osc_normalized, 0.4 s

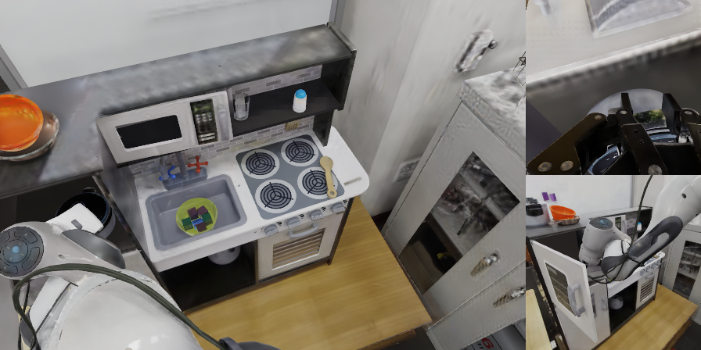R 736 246 112, 51 6 -86, 25 95 21, 34. Camera 224 -4 867, 57 -23 -79, -38 -92 -1

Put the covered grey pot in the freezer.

[-0.004, -0.002, -0.005, 0.000, 0.000, 0.000, 1.00]
